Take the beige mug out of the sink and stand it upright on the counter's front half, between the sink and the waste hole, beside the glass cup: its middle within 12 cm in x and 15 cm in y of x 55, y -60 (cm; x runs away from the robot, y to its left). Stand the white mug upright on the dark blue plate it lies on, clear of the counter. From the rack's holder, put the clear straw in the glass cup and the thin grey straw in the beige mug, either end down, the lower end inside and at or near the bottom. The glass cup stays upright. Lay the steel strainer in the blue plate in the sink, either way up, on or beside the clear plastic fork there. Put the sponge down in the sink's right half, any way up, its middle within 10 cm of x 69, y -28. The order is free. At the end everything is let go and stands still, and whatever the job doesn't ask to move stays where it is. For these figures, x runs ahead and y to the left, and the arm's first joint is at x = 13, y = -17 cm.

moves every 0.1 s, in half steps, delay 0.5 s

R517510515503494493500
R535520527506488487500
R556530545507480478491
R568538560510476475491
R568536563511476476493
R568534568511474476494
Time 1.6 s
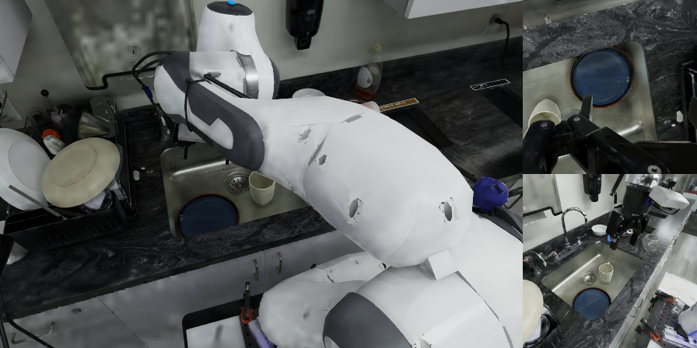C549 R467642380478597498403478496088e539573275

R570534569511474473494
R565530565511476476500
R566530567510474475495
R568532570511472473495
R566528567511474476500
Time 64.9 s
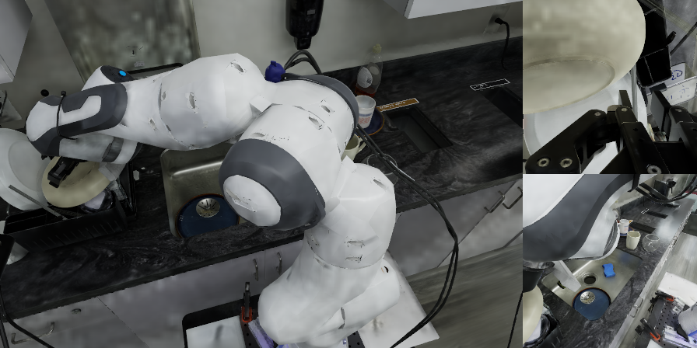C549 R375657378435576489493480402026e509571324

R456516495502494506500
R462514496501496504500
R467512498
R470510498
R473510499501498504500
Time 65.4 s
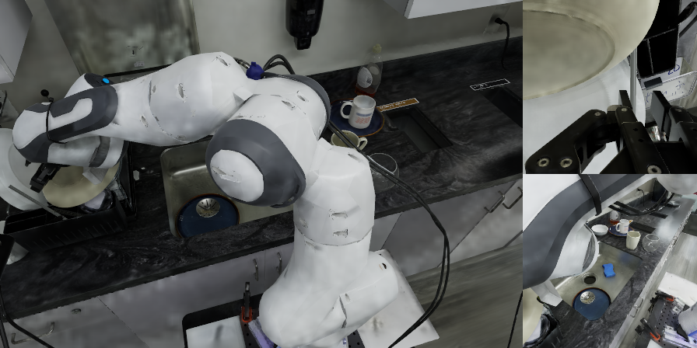C549 R363660376433573486500481402026e503576334

R473510499
R477508498
R483504499
R487502502
R489500502
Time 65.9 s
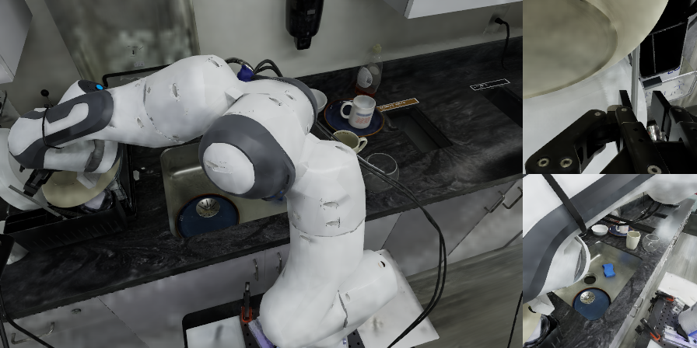C549 R358663375432572485502481402026e500578337

R491500501
R493500500
R493500500
R496500501
hold
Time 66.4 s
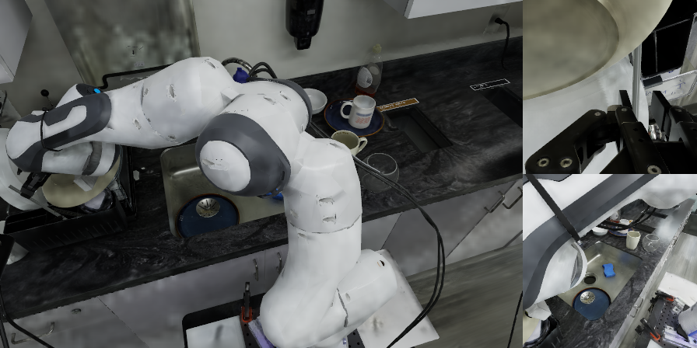C549 R356664375432572485502481402026e499580339

hold
hold
hold
hold
Re487494473
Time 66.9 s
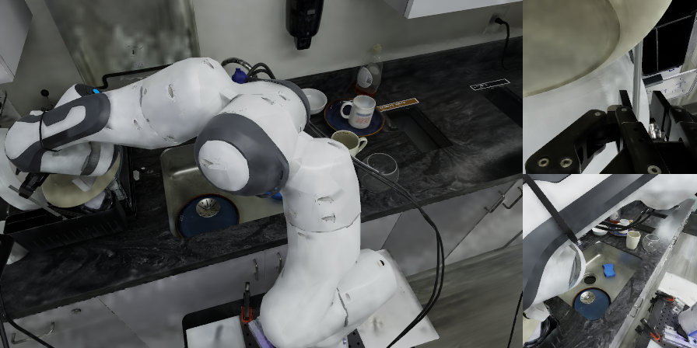C549 R355664375431571485502481402026e498580339

Re473490448
R501496494
R504484488
R509478489
R512486497
R513498501
R509506499
R504510495
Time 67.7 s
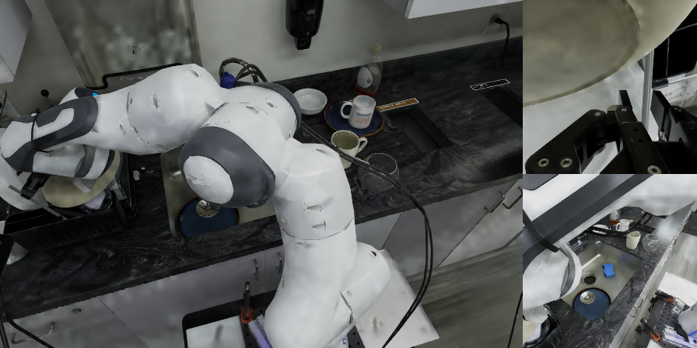C549 R354666376431571486502483402026e495580335

R503510493
R501508494
R502504499
hold
R501500504
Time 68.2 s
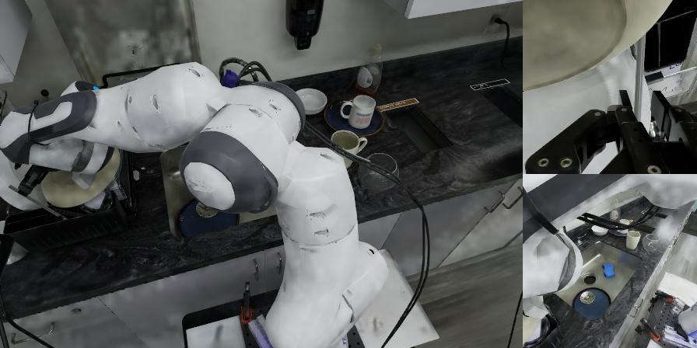C549 R355663376431571485503481402026e495579333

R499498503
hold
hold
hold
hold
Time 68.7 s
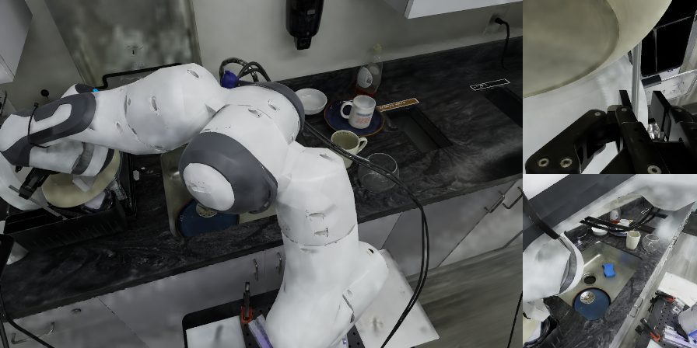C549 R355664375432571484503481402026e495579333

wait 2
R496504501
R493510500
R486516497
R480522494
R477524494
R476524497
R478520500
R481514503
R482510505
R482508505
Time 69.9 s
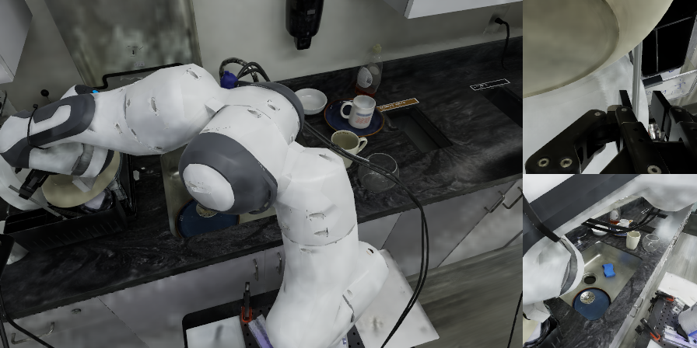C549 R355665375432571485502481402026e495579333

R482506505
R483504504
R488502503500498500474
R492502503500498500474
R498500501502498499476
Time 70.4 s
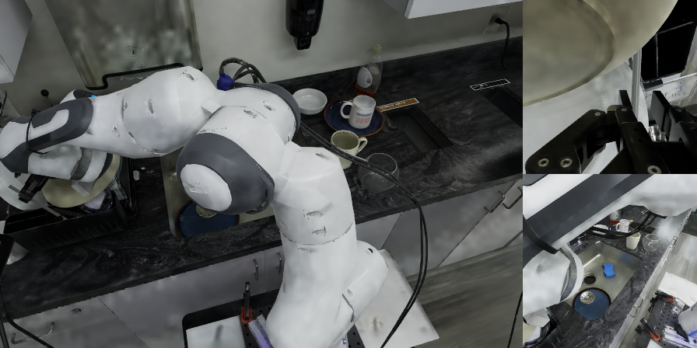C549 R354667374432571485502481402026e494580333

R502500499502498499486
R503498498499498498493
R503498498499500498493
R505492497499500503493
R504484495501500504493
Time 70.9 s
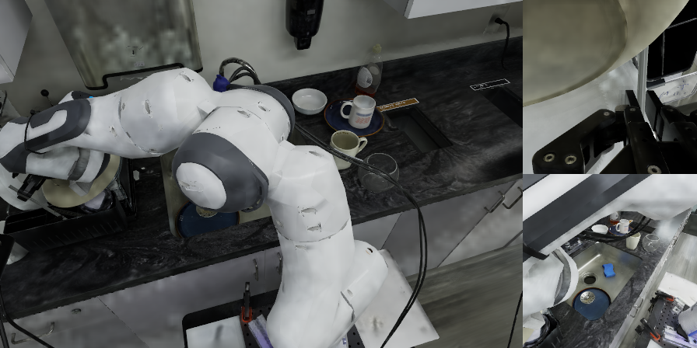C549 R352668375431571485502481402011e492581335

R507470493502500511493
R512458492503500515493
R518446491503502519493
R524442489504502521493
R528438484505502523493
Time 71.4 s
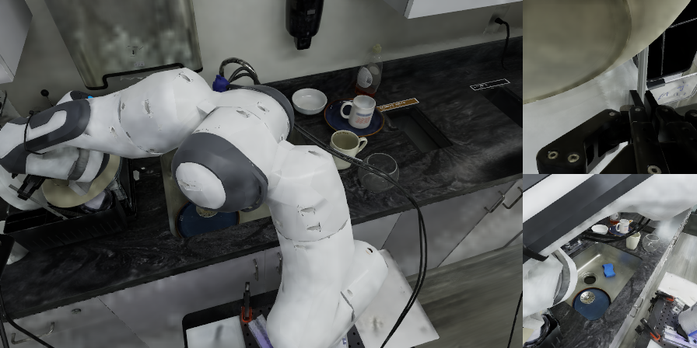C549 R351668374431571485503482402007e492581335

R531438482507502522493
R533434481508502523493
R534432482508502523493
R538428485509502525493
R540424488510502527493
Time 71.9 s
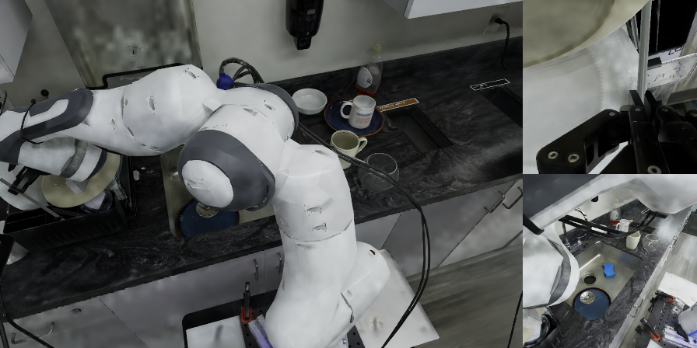C549 R349660374424564485505483402007e494580334

R543418489510502527493
R544414487510500527493
R545408485508498526493
R547402484508498526493
R542432484507498517493
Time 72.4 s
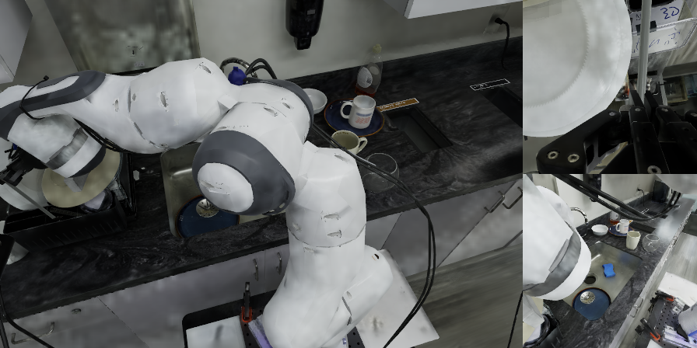C549 R350646372414550487507487401007e500576330

R538462485505500511493
R531488485
R524500486
R522504490
R521502491
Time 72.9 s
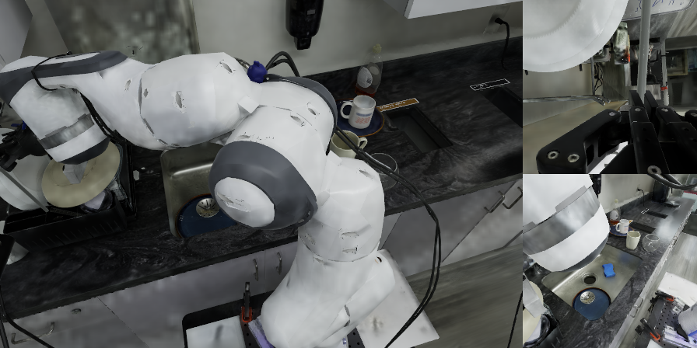C549 R353629372407536490508493401007e505572323

R519500492
R514496493
R508496494
R505498497
R500500500
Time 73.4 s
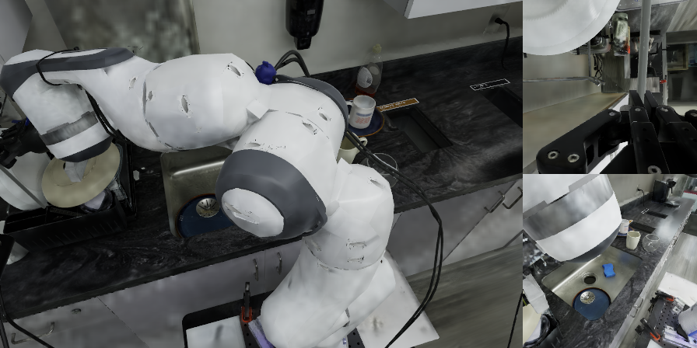C549 R355626371406533490508495401007e508571320

hold
R495502503
R494500502
R494500502
R494500502
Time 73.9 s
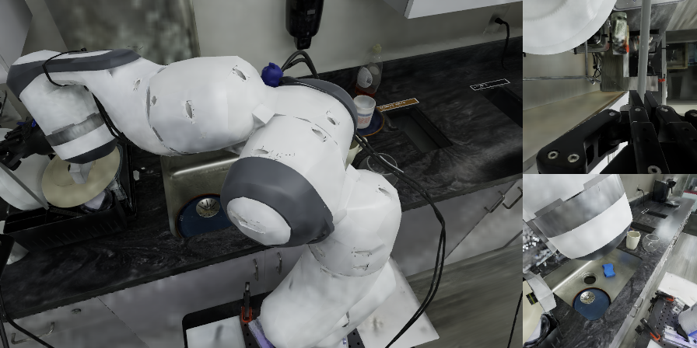C549 R358626370406532490508495400007e509570317

R494500502
R494500502
R494500502
R517488508501500497493
R540476514
R567462518501502494493
R590456520503502491493
R597458513504504488493
R606460509504504488493
R610466507503504486493
R608472508503504486493
R610476511501504487493
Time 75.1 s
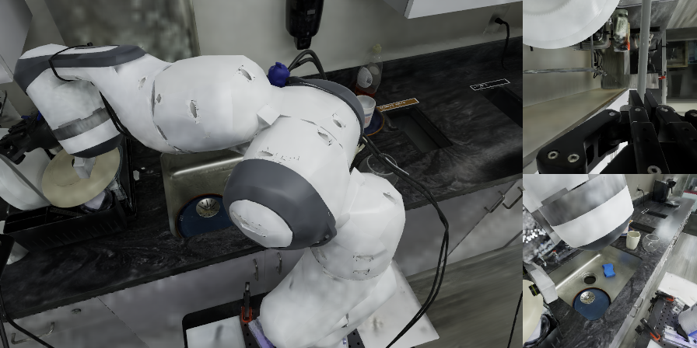C549 R361623372406532490508495400007e511569315

R613478514501506487493
R608482515502504489493
R611486516502504489493
R611488516502504489493
R606490516501506487493
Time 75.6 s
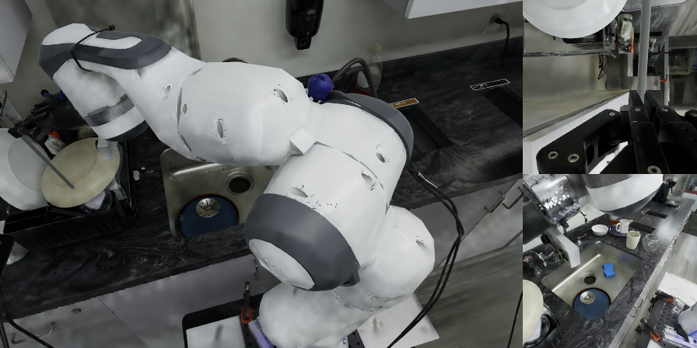C549 R377614377407536493507498400007e519567303

R608494518500506488493
R609496519501504490493
R606500519501504490493
R608504522501504490493
R606506523501504490493
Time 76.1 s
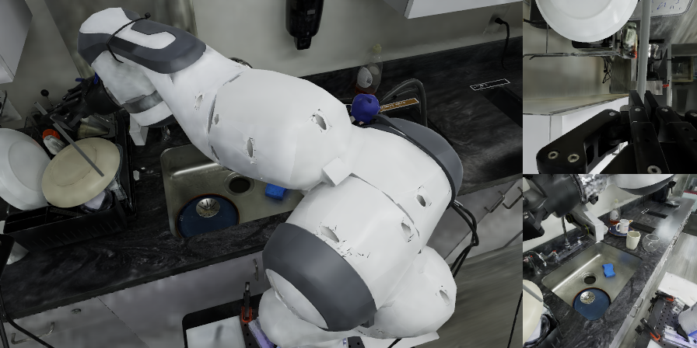C549 R392611382408539495505499400007e524567294

R604508523501504490493
R602512524501504490493
R603516526502504492493
R600516525502502492493
R601520527503502493493
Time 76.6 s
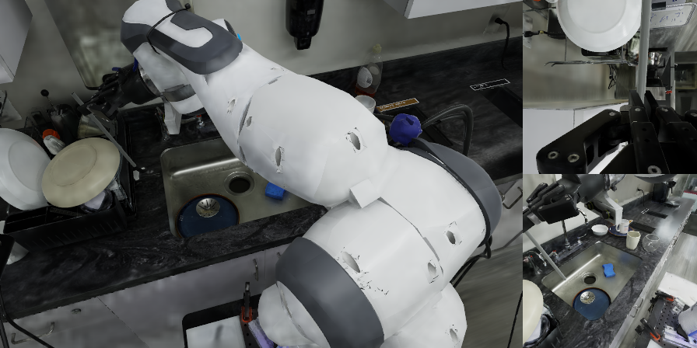C549 R409610388409542497503500400007e528568289

R601520527503502493493
R599522526503502493493
R599522526503502491493
R600522528503502491493
R597520527503500493493
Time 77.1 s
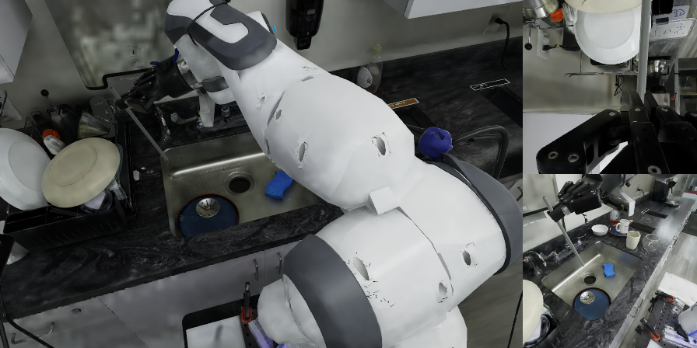C549 R426612395411545499501500400007e531569286

R597520527503500493493
R596522530503500493493
R595524531502500492493
R594526534502500492493
R594526537500500493493
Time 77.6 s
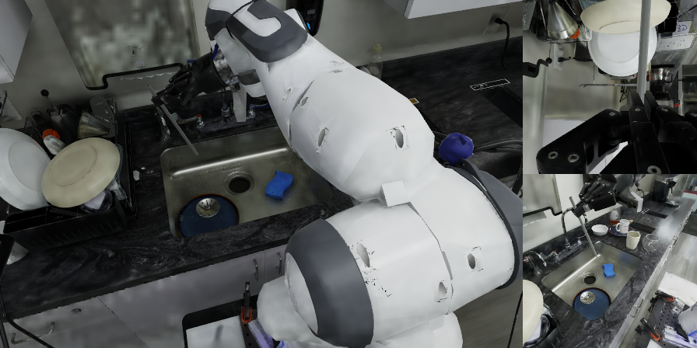C549 R442615402412548502499502400007e532569287

R593524539500500493493
R592522542500498493493
R592520545501498494493
R593520547501498494493
R594522548500498493493
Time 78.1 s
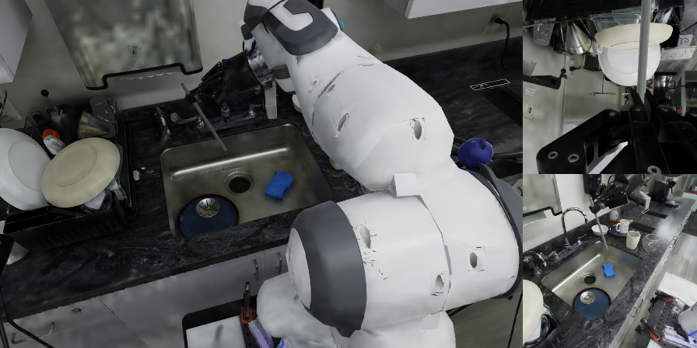C549 R459618408413550504498503400007e533568288

R596522547500498493493
R594522548500498493493
R596522547500498493493
R596522547500498493493
R596522547498498494493
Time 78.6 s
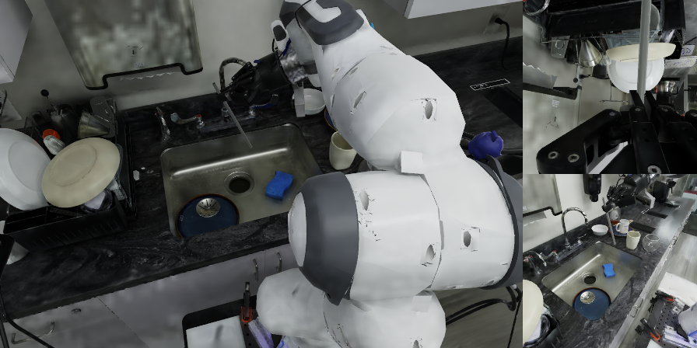C549 R475622414414550505497504400007e534568293

R597522546498496494493
R597524546498496494493
R598526548498496494493
R572520536498496494493
R572520536497496492493
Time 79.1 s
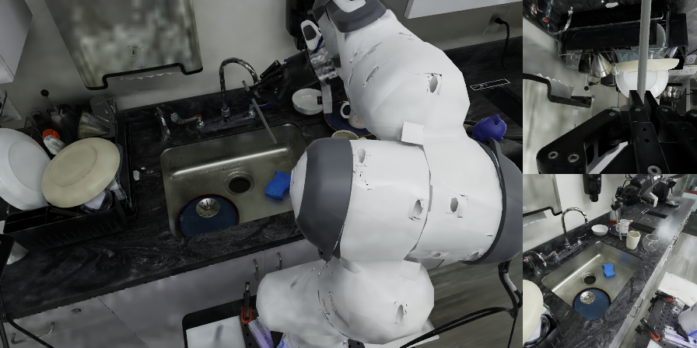C549 R494626422414551507495506400007e535567302

R577522538497496492493
R589522540497496492493
R574520533498496494493
R577522533498496494493
R579522536497496492493
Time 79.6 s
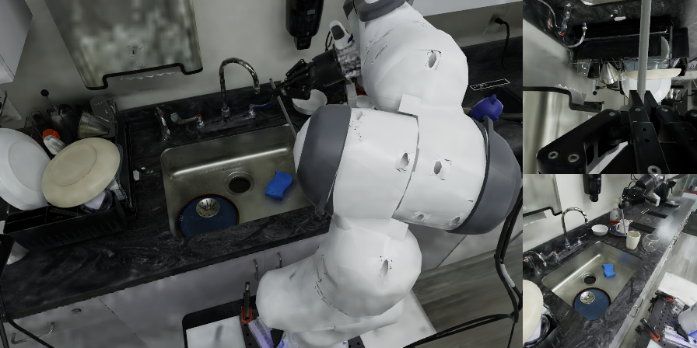C549 R507629428414551507495506400007e536567311

R590524542497496492493
R572520534496496493493
R575524534496496493493
R579528536497496495493
R587530541498496494493
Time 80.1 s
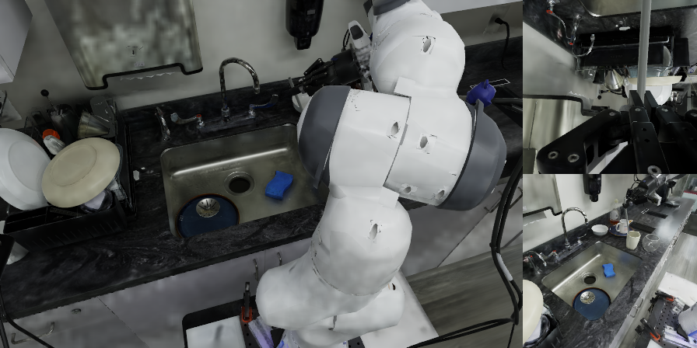C549 R520631434415552507495506400007e537568321

R589544540498498494493
R582556542
R564554535
R546566530
R533574524
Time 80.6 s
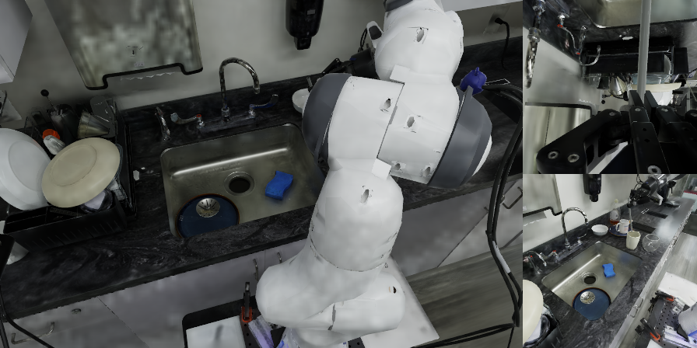C549 R533635439415552507496506400007e539571331

R522562519
R518568517
R515572516
R514562517
R514564517
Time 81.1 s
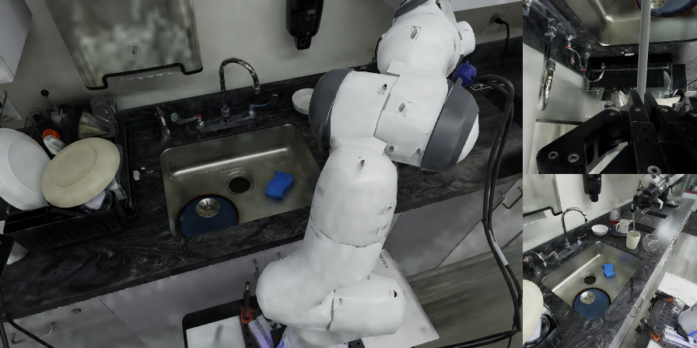C549 R545645443416554506496505400007e543576342

R514560517
R513556516
R512548514
R509536513
R509530513
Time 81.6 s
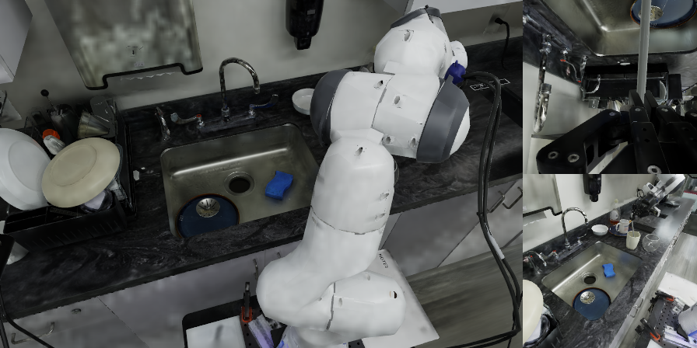C549 R547658444415553503499504400007e544580348

R509526513
R510526512
R510526512
R512526514
R512526514
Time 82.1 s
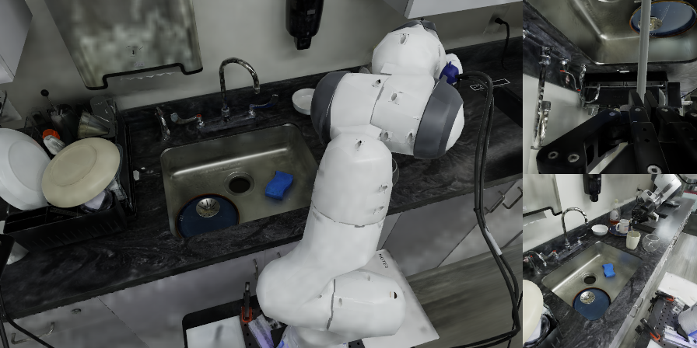C549 R548666444415553503499504400007e545582352

R509522513
R507516514
R504512514
R504508514
R504508514
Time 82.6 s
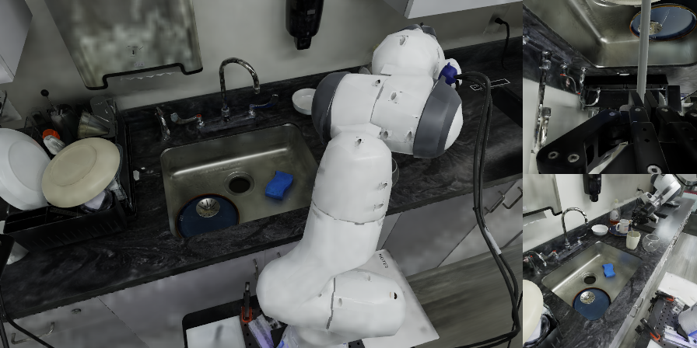C549 R550670444415553503499504400007e546584353

R503508515
R502506511
R500506507
R499504503
hold
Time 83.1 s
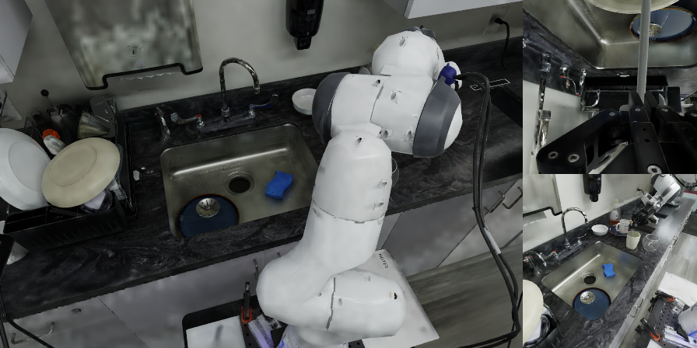C549 R550671444415553504498504400007e546584354

hold
hold
hold
hold
R497498499498500501518
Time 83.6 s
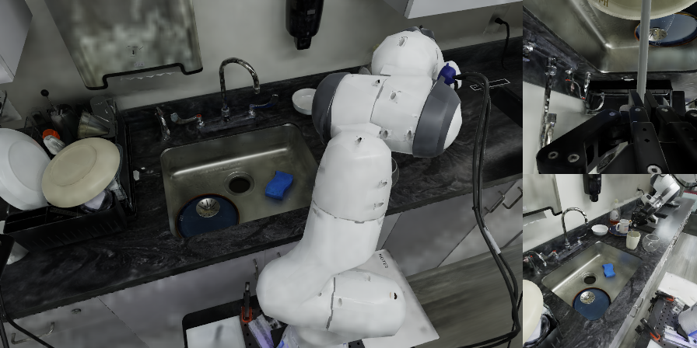C549 R551672446416554505497505400007e546584354

R498496501498500501518
R497472499500500500518
R499448498500498500515
R478416488500494500506
R460390476502490499500
R436400461502484499500
R423422445501480497500
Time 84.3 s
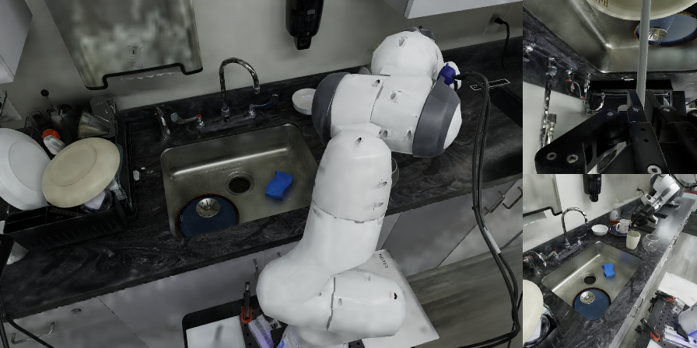C549 R551672446416554506497505400014e546584353

R422450436501480497500
R419468429499480498500
R421476427501480497500
R428480430501482494500
R427480433504480492500
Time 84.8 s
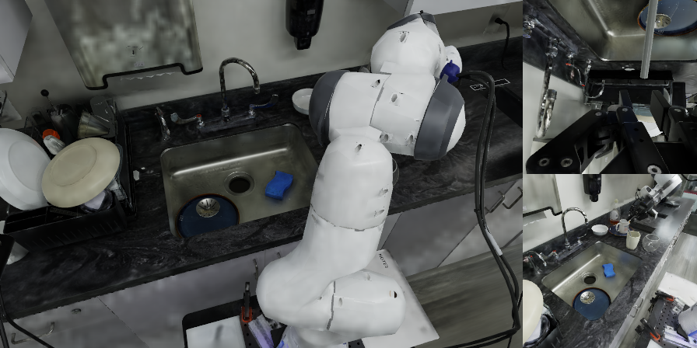C549 R545660446416554505500509400025e543580349

R425480434506480491500
R432482437507482493500
R429484436507482493500
R428486435507480493500
R435488438507482493500
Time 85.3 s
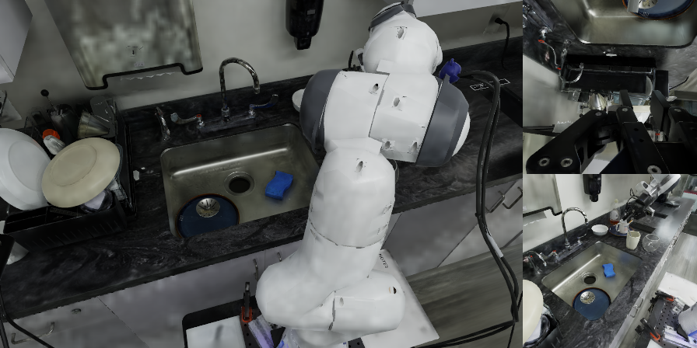C549 R527653438415553495512510401025e539575340

R432488437509482492500
R432488437509482492500
R436490439509482492500
R434490440509482492500
R432492440509482492500
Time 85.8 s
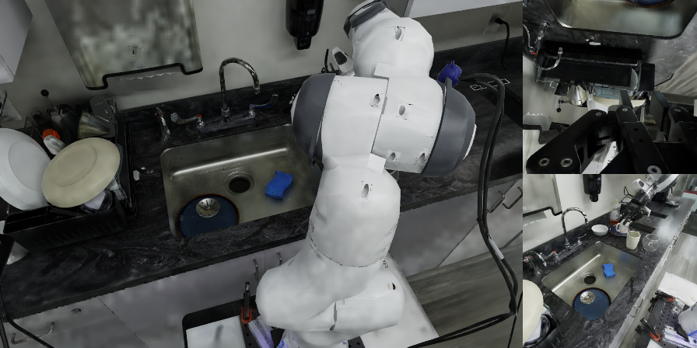C549 R513650430416554489521513403025e536571332

R438494443507482493500
R435494442507484493500
R435496442509484492500
R438496445509486492500
R435496445507486493500
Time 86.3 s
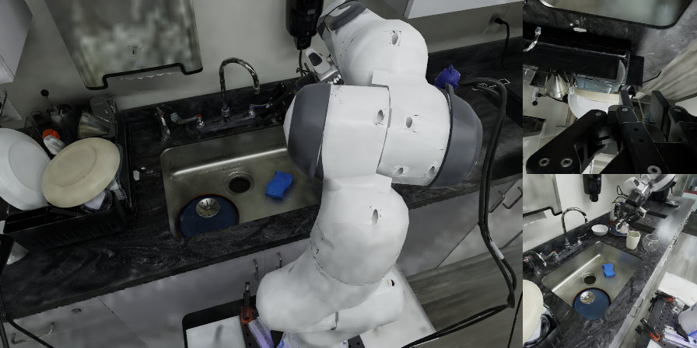C549 R496647422419555482532516407025e533569324

R432496444507486493500
R437496448506486494500
R434496450506488494500
R429496451507490496500
R431496454505490497500
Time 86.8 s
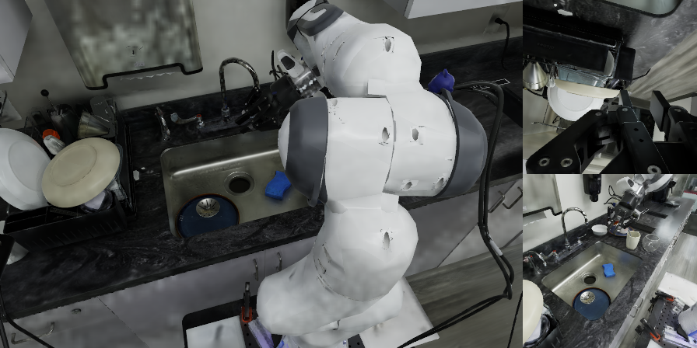C549 R483647414421557477540519410025e532567318

R429494454505492497500
R426494453505492497500
R429494458505492497500
R427494455503492498500
R425496456504492499500
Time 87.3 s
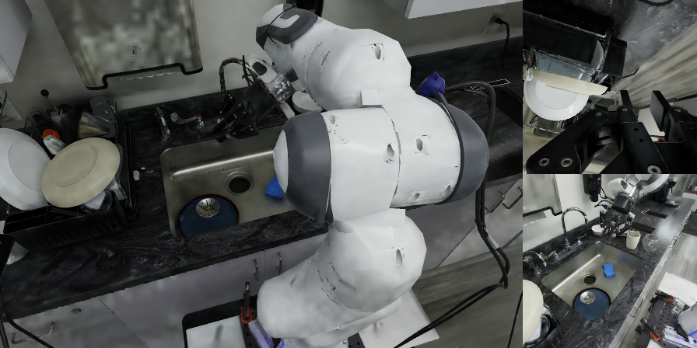C549 R469647406425559471549521416025e530567313

R429496458504492499500
R428498456504492499504
R425498456505492497500
R430498460505492497500
R428498456505492497500
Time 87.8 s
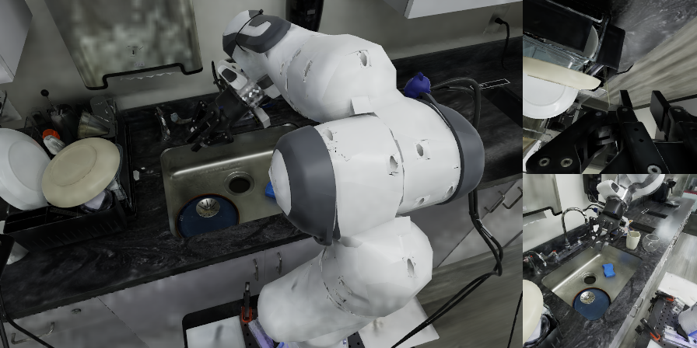C549 R454648398428561467556523420025e529567310

R426498457504492499500
R429500461504492499500
R426502460503492498500
R424504461503490498500
R425506466502492499500
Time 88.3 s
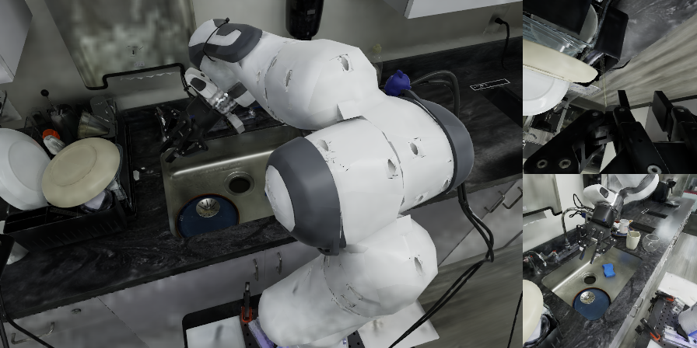C549 R439649390431563464561524425030e527567309

R420506466502490499500
R415506470502490499500
R417502473502490499500
R413502473503490501500
R410502473503490501500
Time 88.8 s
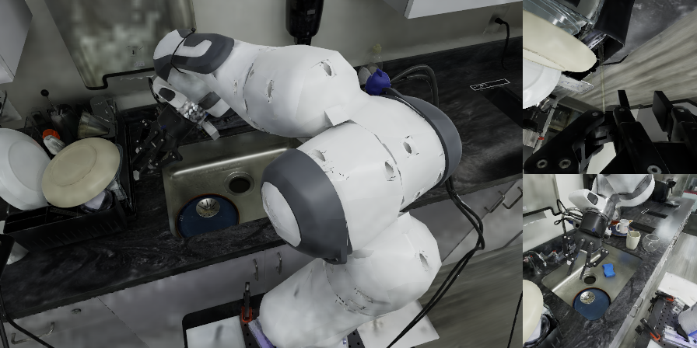C549 R425650381434564461566526430030e525567309

R414502475502490499500
R410506473502490499500
R411508475502492499500
R417510476502492499500
R436506487
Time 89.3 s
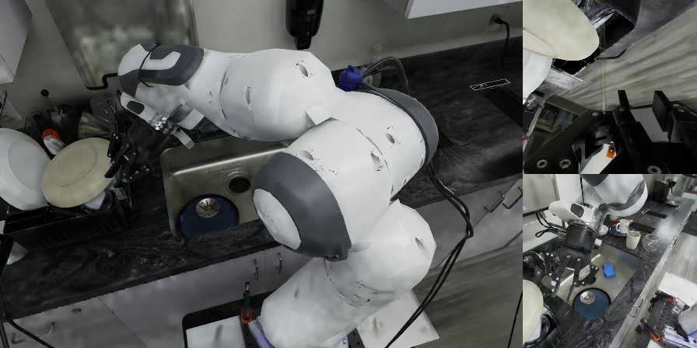C549 R411652373437565459571527435030e522567311

R447508492
R455510496
R458510494
R460508493500498500500
R463506495
